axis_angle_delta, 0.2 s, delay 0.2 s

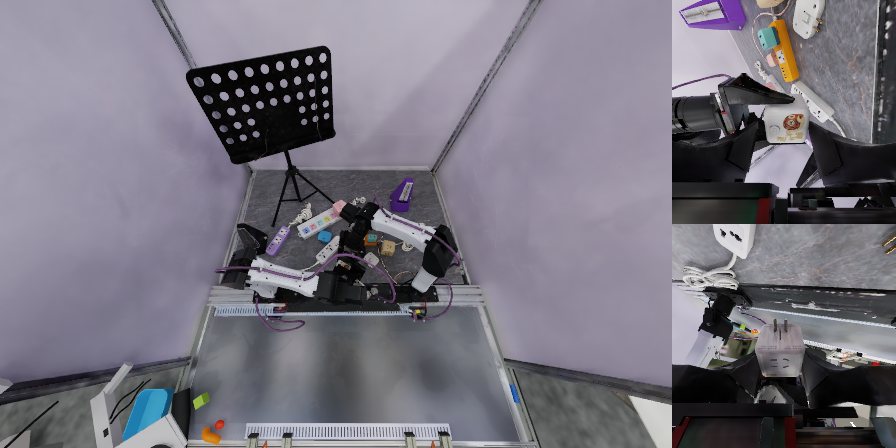R 107 2 168, -35 36 -86, -24 -93 -28, 57. L 94 8 181, 69 -36 -63, -52 37 -77, 77. Camera -151 35 941, 48 0 -88, 0 -100 -1

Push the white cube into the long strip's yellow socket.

right position: 0.0 0.0 0.0; rotation: 0.35 -0.34 0.87 0.1; gripper: 4.4
left position: -0.2 -0.3 -0.4; rotation: 0.15 0.93 -0.34 1.0; gripper: 7.8
